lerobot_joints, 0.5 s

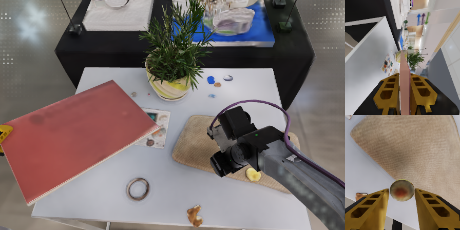R joints 25 89 57 -45 -2 -7, 277 -127 80, 19 12 -97, 53 -85 0, 45. L joints 63 110 82 -75 76 17, 292 478 202, 84 -50 -23, 18 -16 97, 12. Camera 47 -6 728, 51 6 -86, 6 -100 -4
{"right_j1.pos": 24.8, "right_j2.pos": 88.9, "right_j3.pos": 56.8, "right_j4.pos": -45.0, "right_j5.pos": -1.8, "right_j6.pos": -7.2, "right_grip.pos": 48, "left_j1.pos": 63.0, "left_j2.pos": 110.2, "left_j3.pos": 81.6, "left_j4.pos": -75.1, "left_j5.pos": 76.0, "left_j6.pos": 16.7, "left_grip.pos": 13}

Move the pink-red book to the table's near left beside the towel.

{"right_j1.pos": 24.8, "right_j2.pos": 88.9, "right_j3.pos": 56.8, "right_j4.pos": -45.0, "right_j5.pos": -1.8, "right_j6.pos": -7.2, "right_grip.pos": 41, "left_j1.pos": 62.9, "left_j2.pos": 117.7, "left_j3.pos": 72.5, "left_j4.pos": -57.1, "left_j5.pos": 75.5, "left_j6.pos": 16.0, "left_grip.pos": 0}
